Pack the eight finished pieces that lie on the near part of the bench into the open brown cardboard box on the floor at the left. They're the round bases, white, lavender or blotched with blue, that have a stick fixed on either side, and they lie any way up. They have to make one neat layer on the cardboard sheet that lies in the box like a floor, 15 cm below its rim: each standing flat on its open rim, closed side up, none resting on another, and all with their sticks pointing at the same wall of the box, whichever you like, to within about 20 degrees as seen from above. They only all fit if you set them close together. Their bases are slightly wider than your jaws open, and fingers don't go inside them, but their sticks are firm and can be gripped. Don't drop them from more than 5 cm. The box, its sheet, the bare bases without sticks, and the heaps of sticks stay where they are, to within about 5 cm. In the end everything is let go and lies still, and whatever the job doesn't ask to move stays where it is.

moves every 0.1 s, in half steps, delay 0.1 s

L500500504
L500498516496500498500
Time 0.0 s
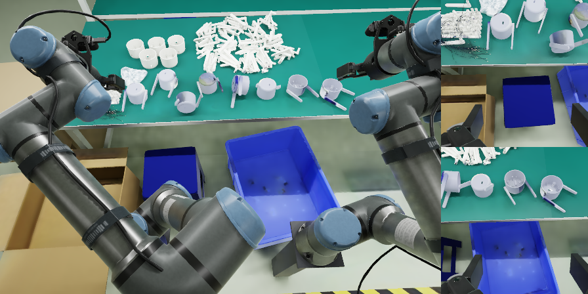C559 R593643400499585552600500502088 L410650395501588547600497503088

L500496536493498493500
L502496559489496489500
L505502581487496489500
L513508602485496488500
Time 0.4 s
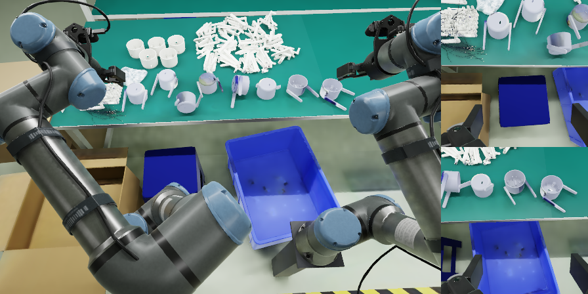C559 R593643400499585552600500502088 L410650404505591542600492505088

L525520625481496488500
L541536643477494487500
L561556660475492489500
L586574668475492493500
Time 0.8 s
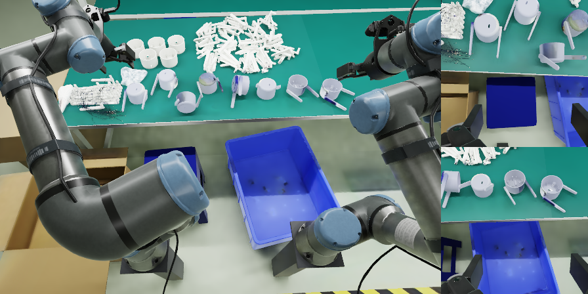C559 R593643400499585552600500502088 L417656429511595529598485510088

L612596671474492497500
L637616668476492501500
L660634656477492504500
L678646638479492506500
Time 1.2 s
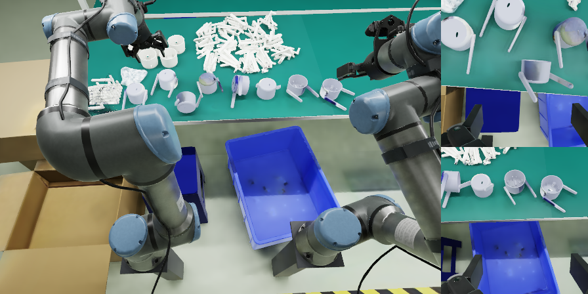C559 R593643400499585552600500502088 L440676459511598515598487517088

L689656615481494508500
L690658589483494508500
L680654564487494511500
L664640544489494509500
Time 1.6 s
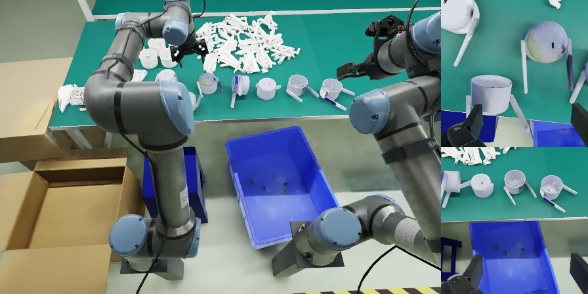C559 R593643400499585552600500502088 L474704477505600504597494522088

L638618527491496509500
L605590515493498507500
L564556505497500506500
L528526501
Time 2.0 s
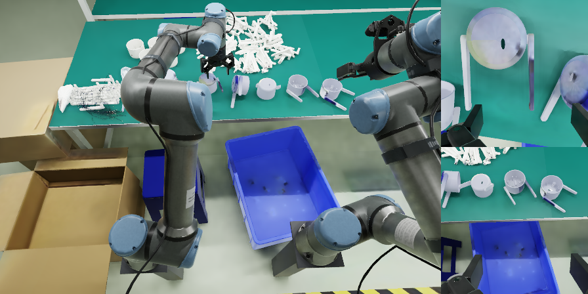C559 R593643400499585552600500502088 L495722480500600499597500524088

L506506501
hold
hold
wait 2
L500514502500498500460
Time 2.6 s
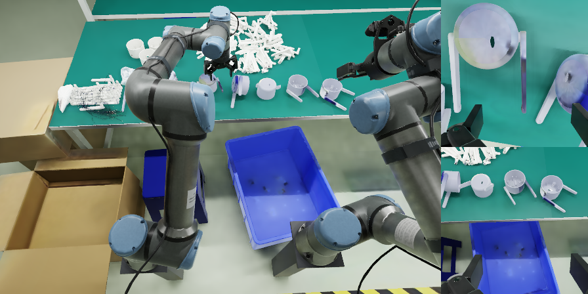C559 R593643400499585552600500502088 L496723480500600500597500524087

L500526502500498500460
L500530502500498500460
L500530500500500500462
L500530500500500500478
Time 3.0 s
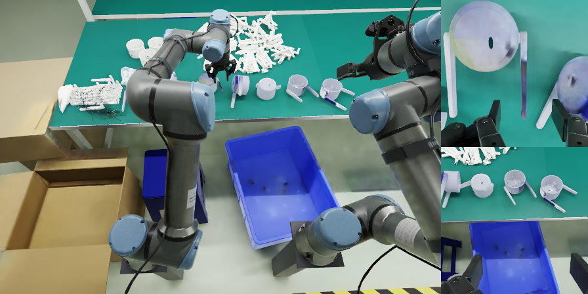C559 R593643400499585552600500502088 L496727480500600500597500525046

L500530500500500500485
L500530500
L500532500
L500530500
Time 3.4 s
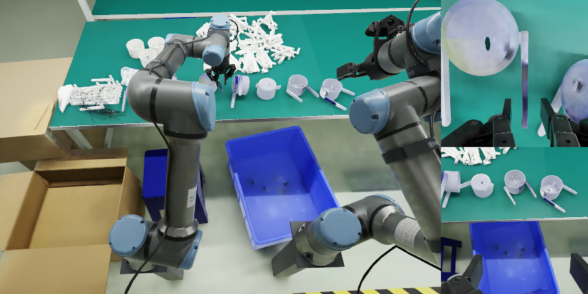C559 R593643400499585552600500502088 L496733480500600500597500525032

L500528500
L500528500
L500524500
L500516500
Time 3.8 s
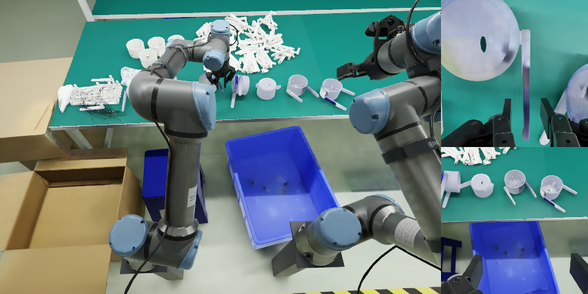C559 R593643400499585552600500502088 L496737480500600500597500525032

L500508500500500500468
L500504500500500500468
L500502500500500500470
L500502500498500500486
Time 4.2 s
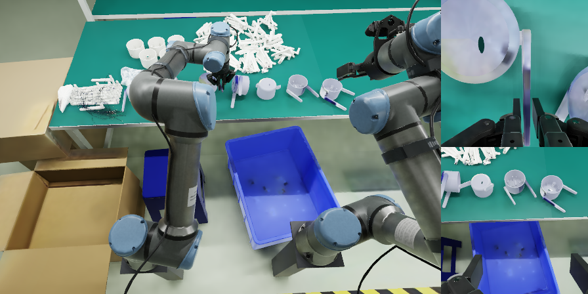C559 R593643400499585552600500502088 L496738480500600500597500525008

L500502500498500500493
L500502500498500500493
L500484500500500500493
L500468500
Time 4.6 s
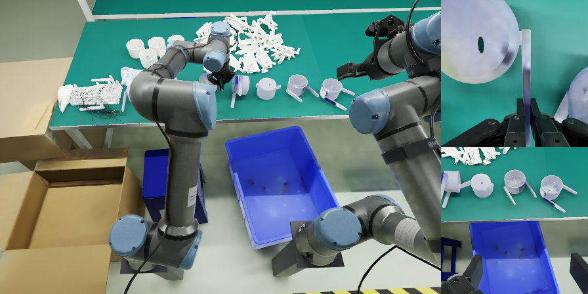C559 R593643400499585552600500502088 L496738480500600499597500525008

L500434500
L500408502
L500412502
L500430502
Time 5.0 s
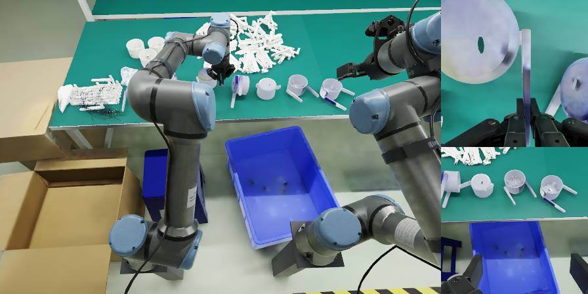C559 R593643400499585552600500502088 L496726480500600499597501525008

L500462500
L500480502
L500494500
L500494502
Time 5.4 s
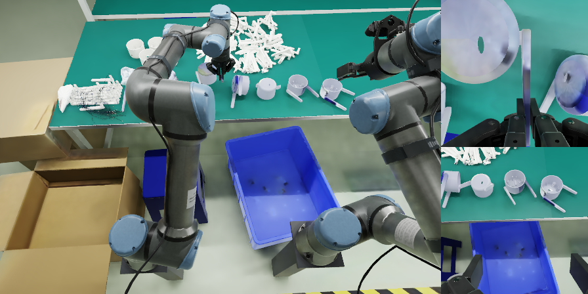C559 R593643400499585552600500502088 L496722480500600499597500525008

L500494502
L500494502
hold
hold
hold
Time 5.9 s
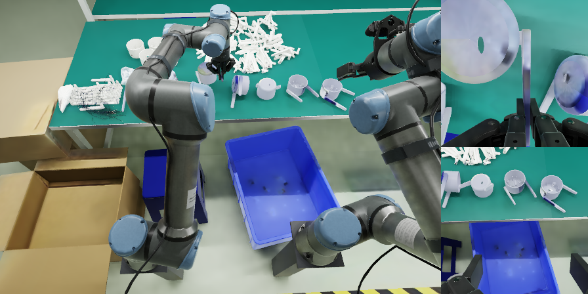C559 R593643400499585552600500502088 L496721480500600500597500525008

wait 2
L482496498
L433482491500492500493
L362466477500484500493
L296454454500474500493
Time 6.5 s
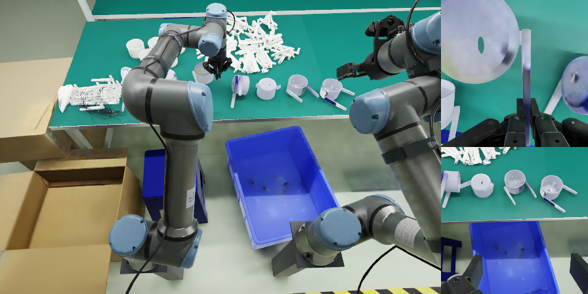C559 R593643400499585552600500502088 L485718479500600499596500529008

L255450423500468500493
L237452387500464500493
L240458355500462500493
L261472329500462500493
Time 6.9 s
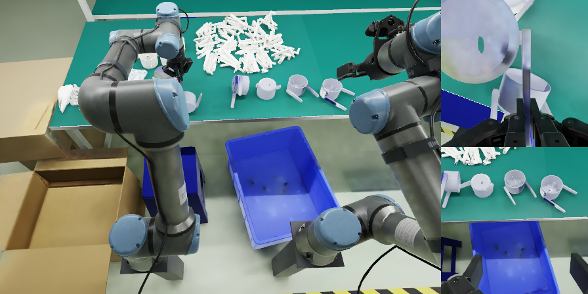C559 R593643400499585552600500502088 L434709457500600499586500551008

L295486315500462500493
L337500317500464500493
L379508336500470500493
L419512371500476500493
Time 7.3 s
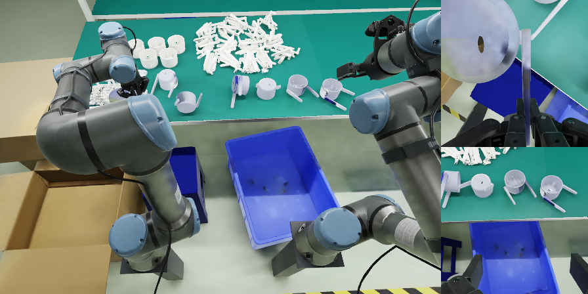C559 R593643400499585552600500502088 L407708428500600499574500567008

L455512417500486500493
L482506464500494500493
L495504491
hold
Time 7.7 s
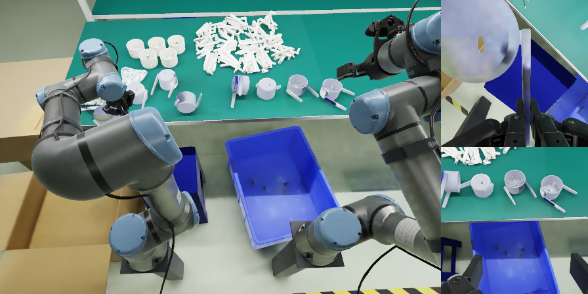C559 R593643400499585552600500502088 L401709418500600499570500572007

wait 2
L486508502500498500493
L449526509500492500493
L392552510500482500493
L334582506500474500493
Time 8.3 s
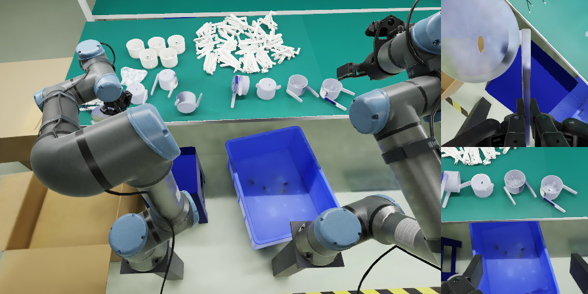C559 R593643400499585552600500502088 L393713419500600500566500575008

L284608491500466500493
L249632463500460500493
L227652424500456500493
L324604439500472500493
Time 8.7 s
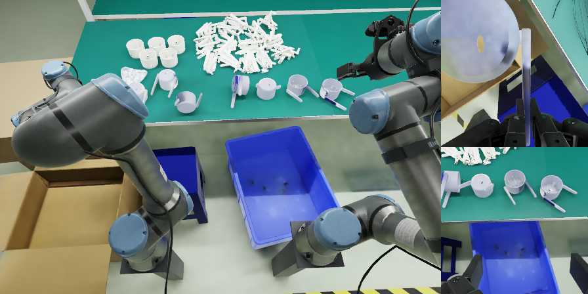C559 R593643400499585552600500502088 L350735413500600500547500588007

L324612413500470498493
L312632375500466500493
L331618385500468500493
L357618368500470500493
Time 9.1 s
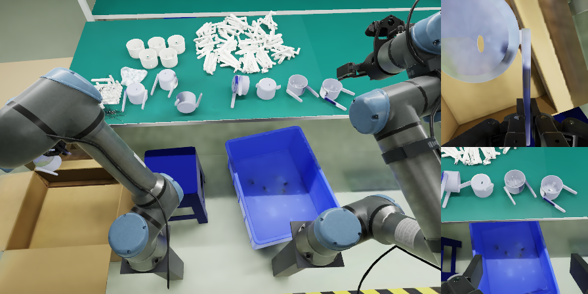C559 R593643400499585552600500502088 L317758393500600499528501596007

L362630340500468500493
L379616354500472498493
L409606359500474500493
L423606353500474500493
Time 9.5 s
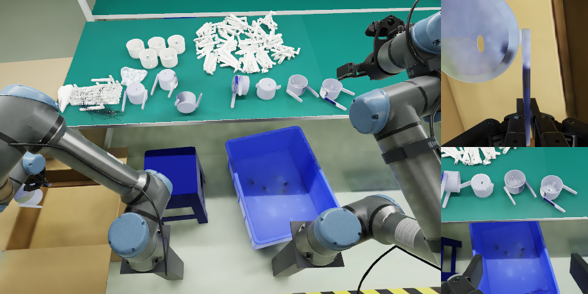C559 R593643400499585552600500502088 L295779366500600500509500600007

L416632312500466500493
L449600356500476500493
L473562411500484500493
L490528461
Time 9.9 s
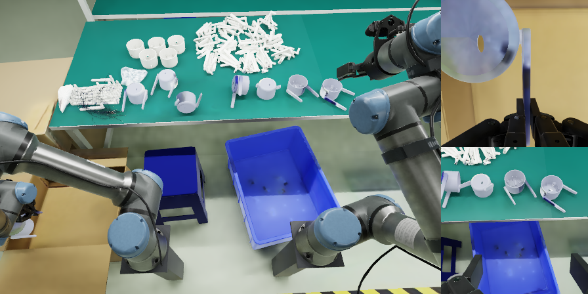C559 R593643400499585552600500502088 L286795342500600500495500600007

L499508492
hold
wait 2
L502514500
L502526500
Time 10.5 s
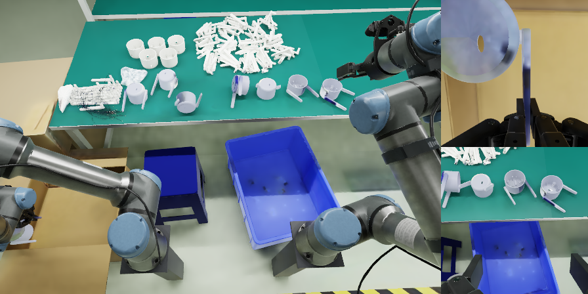C559 R593643400499585552600500502088 L286796341500600500494500600008

L502536500
L500528500
L500528498
L500528498
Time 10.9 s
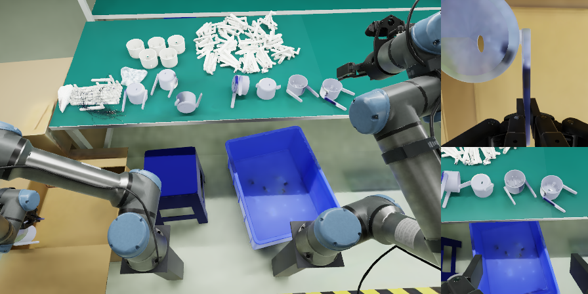C559 R593643400499585552600500502088 L286802341500600500494500600008

L500534498
L500528500
L500530500
L500530500
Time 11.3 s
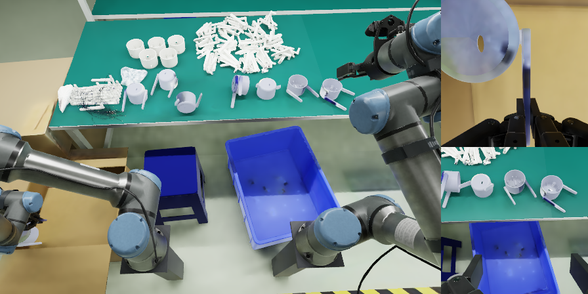C559 R593643400499585552600500502088 L286806341500600500494500600008

L500534500
L500528500
L500528500
L500530500
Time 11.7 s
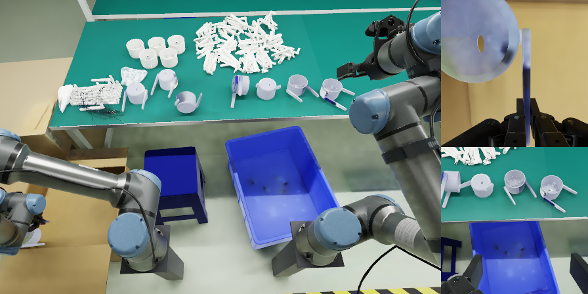C559 R593643400499585552600500502088 L286812341500600500494500600008

L500534500
L502528500
L500528500
L500530500
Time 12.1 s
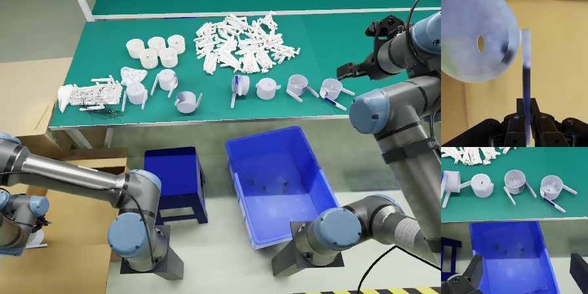C559 R593643400499585552600500502088 L286817341500600500494500600008

L500536500
L502528500
L500528500
L500528500
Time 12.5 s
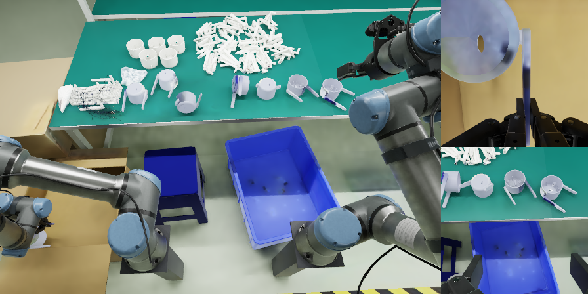C559 R593643400499585552600500502088 L286822341500600500494500600008

L500534500
L502528500
L500530500
L500530500
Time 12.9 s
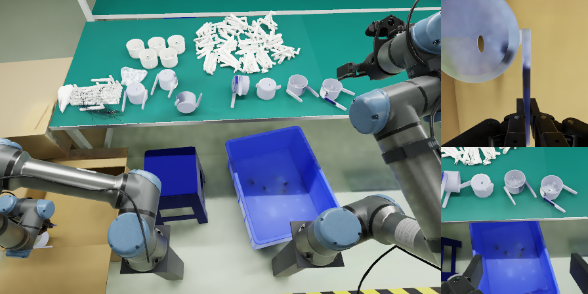C559 R593643400499585552600500502088 L286828341500600500494500600008

L500534500
L502528500
L502528500
L500528500
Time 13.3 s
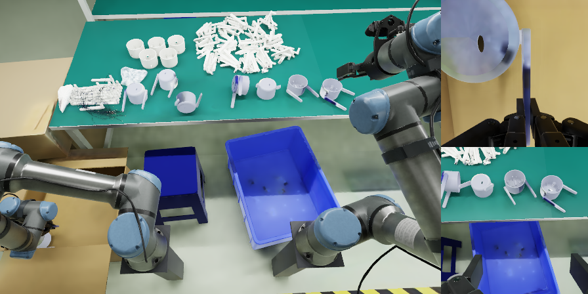C559 R593643400499585552600500502088 L286834341500600500494500600008

L500524500
L500516500
L502506500
L502504500
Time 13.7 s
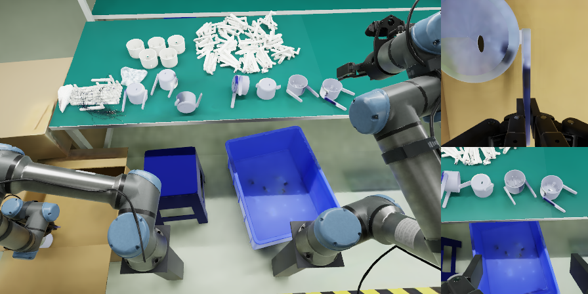C559 R593643400499585552600500502088 L286836341500600500494500600008

L500502500502500500514
L500502500502500500514
L502502500500500500514
L504502500
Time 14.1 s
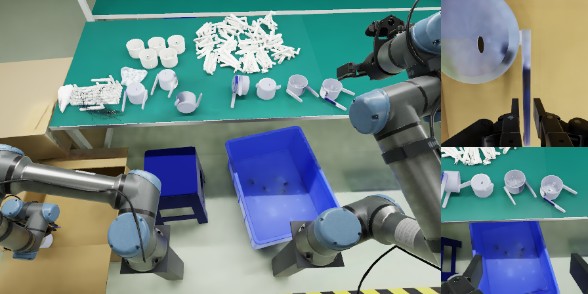C559 R593643400499585552600500502088 L286836341500600500494500600021

L502476500
L502450500
L505412509502506500500
L510394517502512500500
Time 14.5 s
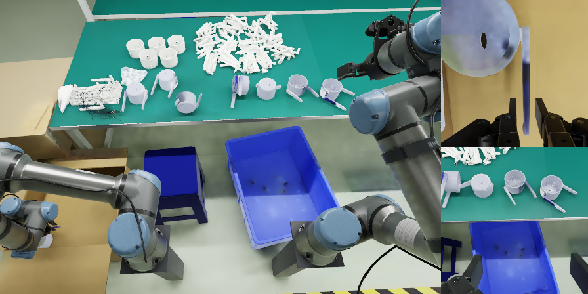C559 R593643400499585552600500502088 L287829341500600500495500600021

L524386537500524500511
L533388548500530500511
L544392559500540500510
L546392561500542500500
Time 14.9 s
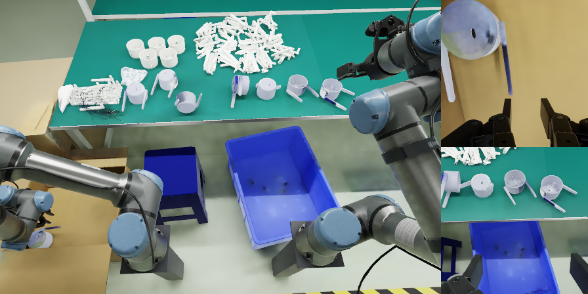C559 R593643400499585552600500502088 L293809349501600500512500599032

L549394566500544500500
L547394565500542502500
L547394565500544502500
L549394566500544500500
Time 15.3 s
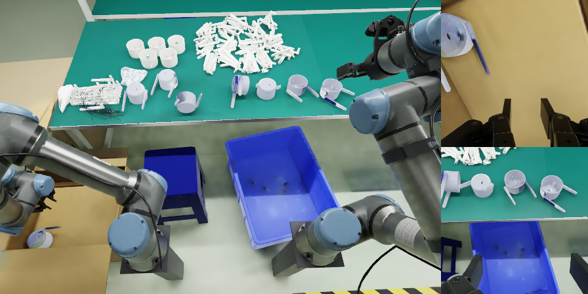C559 R593643400499585552600500502088 L302791361500600500539500592032

L549394566500544500500
L549396566500544500500
L549396566502544500500
L549394566500544500500
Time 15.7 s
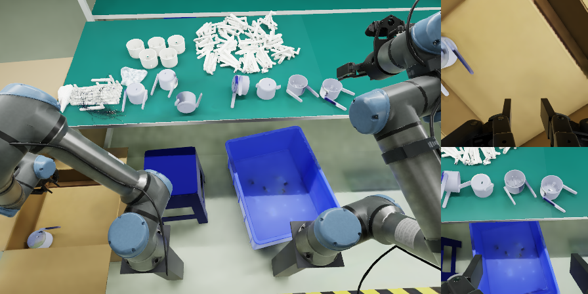C559 R593643400499585552600500502088 L312770374501600500565500576032

L541412553500536500500
L532432542500528502500
L514466520500514502500
L505482511
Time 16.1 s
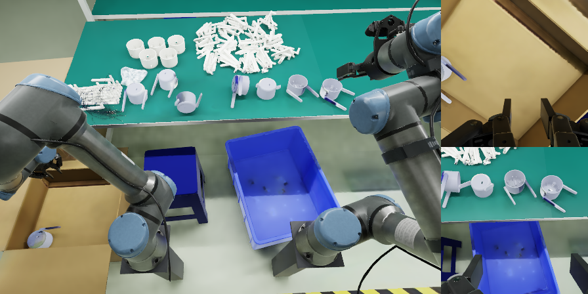C559 R593643400499585552600500502088 L317759380500600500576500565032

hold
hold
hold
L502494514502502500500
L514484556500512500500
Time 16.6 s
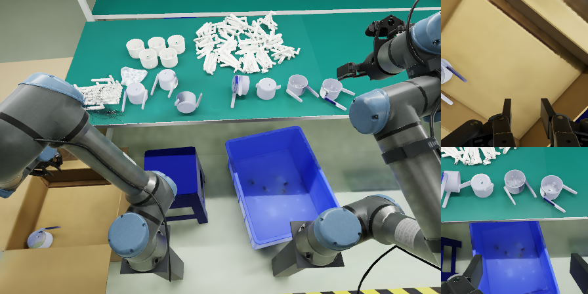C559 R593643400499585552600500502088 L317759382500600500577500564032

L532470614500526500500
L558454669500538500500
L592442705500548500500
L628430727500554500500
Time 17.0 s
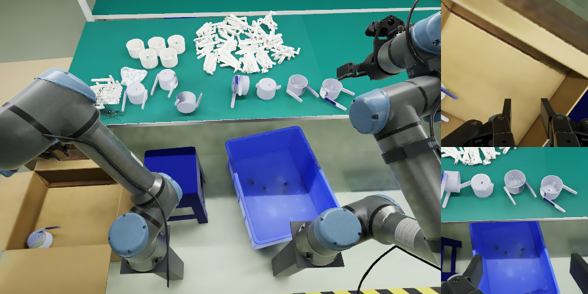C559 R593643400499585552600500502088 L326752407500600500588500548032

L662424731500556500500
L686422715500556500500
L699424689500552498500
L691432651500546498500
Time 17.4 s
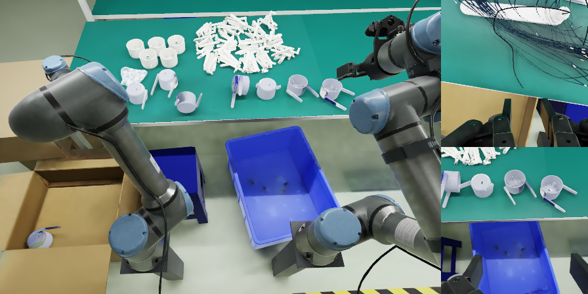C559 R593643400499585552600500502088 L358737447500600500599500514032

L659446610500536500500
L606466566500524500500
L547486527500510500500
L511498505
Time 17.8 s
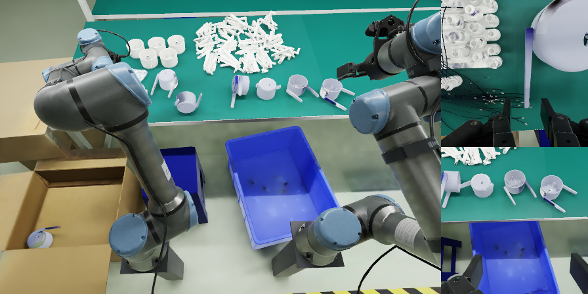C559 R593643400499585552600500502088 L380730461500600500600500497032

hold
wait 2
L500512500
L500524500
L500530500
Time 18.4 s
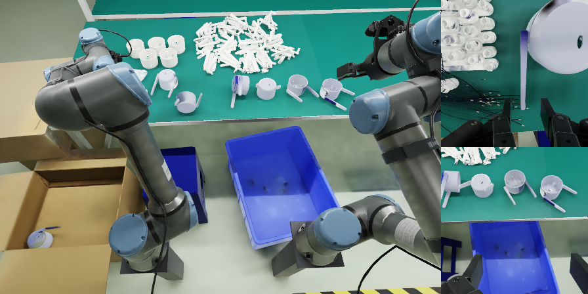C559 R593643400499585552600500502088 L380732461500600500600500497032

L500532500
L500532500
L500532500
L500532500
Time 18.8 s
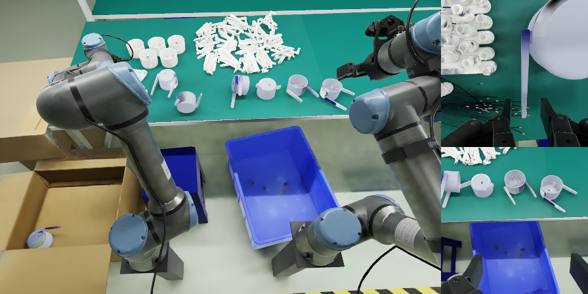C559 R593643400499585552600500502088 L380737461500600500600500497032

L500534500
L500532500
L500530500
L500528500
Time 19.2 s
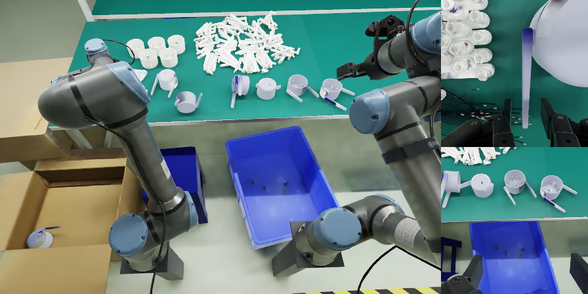C559 R593643400499585552600500502088 L380742462500600500600500497032

L500524500
L500518500
L500510500500500500468
L500506498500500500468
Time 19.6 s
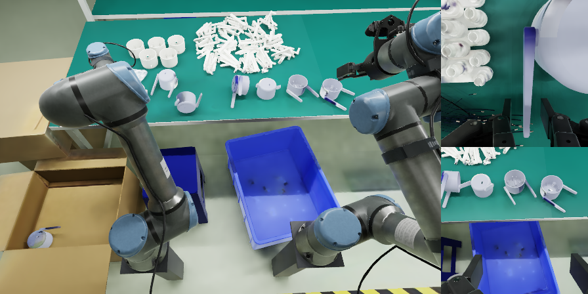C559 R593643400499585552600500502088 L380746462500600500600500497031

L500502498500500500469
L500502498500500500485
L500500500500500500492
L500500500500500500492
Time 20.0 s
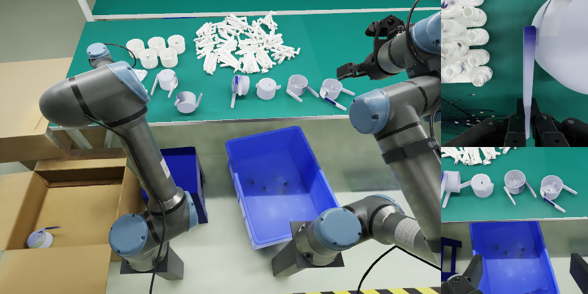C559 R593643400499585552600500502088 L380746461500600500600500497008

L500474500500500500492
L500446500
L498406498
L496388498
L490386479500492500492
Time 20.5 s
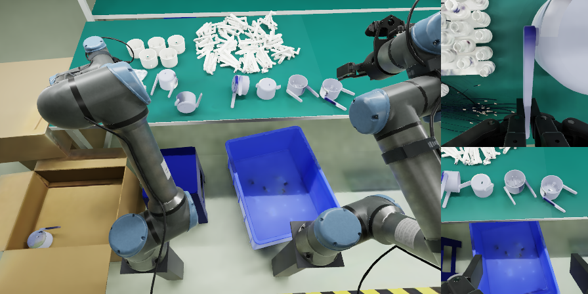C559 R593643400499585552600500502088 L380733461500600500600500497008

L484394464500484500492
L475410437500472500492
L470420422500468500492
L464430408500464500492
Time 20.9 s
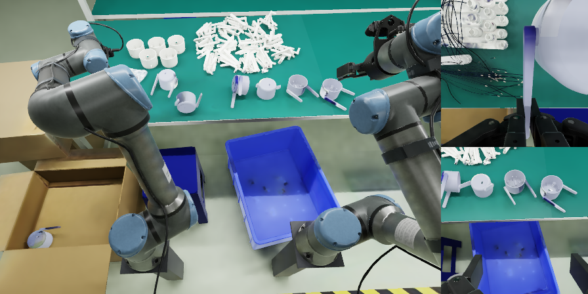C559 R593643400499585552600500502088 L376716451501600499599500511008

L462432405500462500492
L470446420500468502492
L478458439500476502492
L489478471500488500492
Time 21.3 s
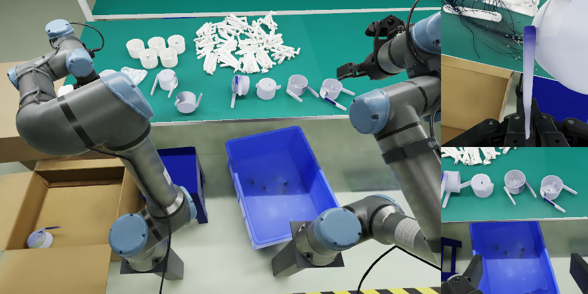C559 R593643400499585552600500502088 L371706437500600499595500531008

L493490487
hold
hold
hold
